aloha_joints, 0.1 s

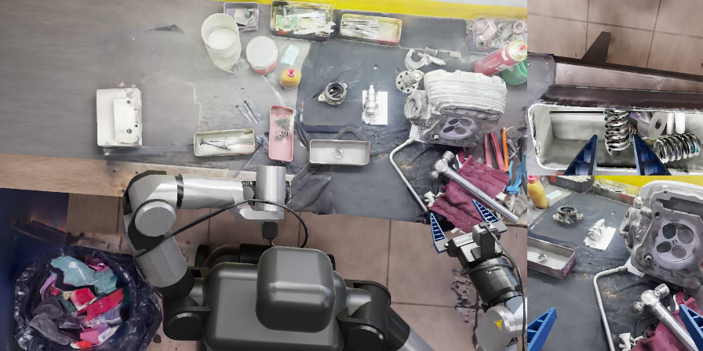R joints 50 -58 -94 -124 55 -76 65, 248 -415 223, 77 30 -57, 39 -92 4, 101. L joints 48 169 83 -119 -60 -66 -6, 263 36 51, 1 0 -100, -16 99 0, 28. Camera 246 44 1403, 4 0 -100, 8 -100 0
[0.837, 2.948, 1.450, -2.081, -1.043, -1.145, -0.113, 0.28, 0.867, -1.012, -1.648, -2.156, 0.952, -1.325, 1.140, 1.00]

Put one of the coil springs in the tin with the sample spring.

[0.852, 2.961, 1.432, -2.090, -1.067, -1.123, -0.126, 0.28, 0.867, -1.012, -1.648, -2.156, 0.952, -1.325, 1.140, 1.00]
